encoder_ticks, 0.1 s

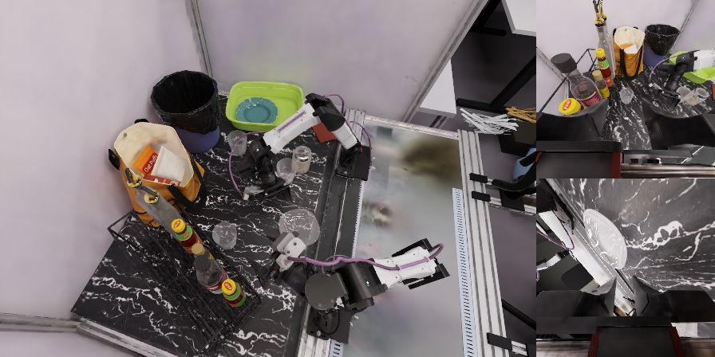R joints 39 124 93 -66 -40 -8, 207 -4 65, -47 44 -77, 54 -55 -64, 32. L joints 33 32 54 -31 58 8, 213 281 344, 91 -41 -9, -41 -91 1, 69. Camera 142 451 972, 15 -49 -86, -96 -28 0
2490,3460,3110,1297,1598,1954,32,2428,2413,2659,1691,2703,2137,69

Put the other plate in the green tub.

2523,3452,3051,1387,1597,2000,32,2428,2413,2659,1691,2703,2137,70
